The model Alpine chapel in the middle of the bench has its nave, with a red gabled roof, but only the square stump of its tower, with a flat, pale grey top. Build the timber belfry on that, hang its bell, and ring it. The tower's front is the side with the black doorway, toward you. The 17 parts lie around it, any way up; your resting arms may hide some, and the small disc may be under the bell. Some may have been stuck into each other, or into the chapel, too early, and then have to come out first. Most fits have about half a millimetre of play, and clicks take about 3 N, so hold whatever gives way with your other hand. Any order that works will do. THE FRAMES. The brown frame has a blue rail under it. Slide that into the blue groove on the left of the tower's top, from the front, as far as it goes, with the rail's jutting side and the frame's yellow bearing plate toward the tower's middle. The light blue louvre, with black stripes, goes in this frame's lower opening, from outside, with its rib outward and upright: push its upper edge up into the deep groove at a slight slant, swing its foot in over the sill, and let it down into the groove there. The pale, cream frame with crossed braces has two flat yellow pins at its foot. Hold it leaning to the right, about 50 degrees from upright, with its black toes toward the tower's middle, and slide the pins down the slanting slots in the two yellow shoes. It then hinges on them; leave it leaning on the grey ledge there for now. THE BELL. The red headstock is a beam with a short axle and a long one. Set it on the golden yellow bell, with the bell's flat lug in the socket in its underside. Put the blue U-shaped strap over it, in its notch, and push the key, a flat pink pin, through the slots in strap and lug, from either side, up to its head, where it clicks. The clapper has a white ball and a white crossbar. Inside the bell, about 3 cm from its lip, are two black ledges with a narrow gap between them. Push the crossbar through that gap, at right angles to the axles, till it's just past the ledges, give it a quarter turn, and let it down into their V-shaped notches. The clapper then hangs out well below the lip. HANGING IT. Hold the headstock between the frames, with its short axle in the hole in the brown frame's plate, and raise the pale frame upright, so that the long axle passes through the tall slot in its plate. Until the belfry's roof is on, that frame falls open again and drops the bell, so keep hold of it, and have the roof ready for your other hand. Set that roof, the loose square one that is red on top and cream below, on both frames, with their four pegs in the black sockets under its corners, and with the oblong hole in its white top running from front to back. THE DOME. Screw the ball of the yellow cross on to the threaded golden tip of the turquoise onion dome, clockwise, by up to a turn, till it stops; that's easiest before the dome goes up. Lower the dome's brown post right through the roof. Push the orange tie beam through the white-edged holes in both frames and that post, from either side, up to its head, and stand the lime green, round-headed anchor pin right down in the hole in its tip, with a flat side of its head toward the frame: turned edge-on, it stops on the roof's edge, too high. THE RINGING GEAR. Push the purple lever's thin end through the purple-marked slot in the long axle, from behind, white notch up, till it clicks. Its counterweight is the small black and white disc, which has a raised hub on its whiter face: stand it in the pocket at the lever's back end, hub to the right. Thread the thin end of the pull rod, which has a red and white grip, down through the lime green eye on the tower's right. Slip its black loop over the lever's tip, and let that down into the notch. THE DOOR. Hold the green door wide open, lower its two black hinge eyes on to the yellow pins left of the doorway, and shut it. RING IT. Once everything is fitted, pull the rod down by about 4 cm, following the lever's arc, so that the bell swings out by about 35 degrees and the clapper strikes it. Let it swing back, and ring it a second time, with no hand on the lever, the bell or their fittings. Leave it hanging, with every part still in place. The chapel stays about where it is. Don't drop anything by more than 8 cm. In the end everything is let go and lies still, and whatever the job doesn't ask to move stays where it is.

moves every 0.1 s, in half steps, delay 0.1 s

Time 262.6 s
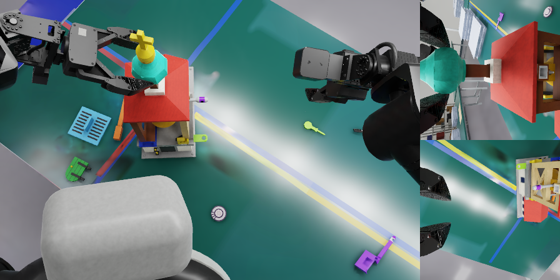C572 R550696345476589538514465592035e599646244 L472682344587550502497501600069e354631286

L500512500
L500514500
L500512500
L500512500
L500512500
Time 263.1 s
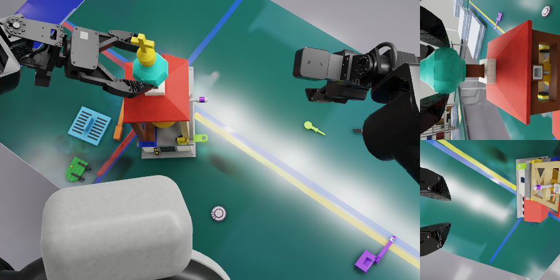C572 R550696345476589538514465592036e599646244 L472684344587550502497501600069e354632286

L500514500
L500514500
L500514500
L500512500
L500512500
